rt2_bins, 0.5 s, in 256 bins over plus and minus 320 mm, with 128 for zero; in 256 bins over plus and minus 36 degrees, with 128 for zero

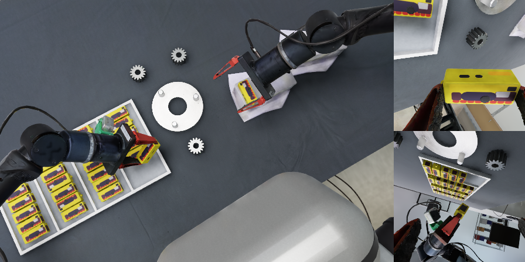R 359 -174 172, 10 80 -59, -96 -7 -26, 85. L 354 55 137, -34 -59 -73, 25 -81 53, 60. Camera 217 8 919, 15 -10 -98, -55 -84 0

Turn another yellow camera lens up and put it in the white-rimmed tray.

0 127 120 121 103 143 113 1 128 132 118 160 115 114 117
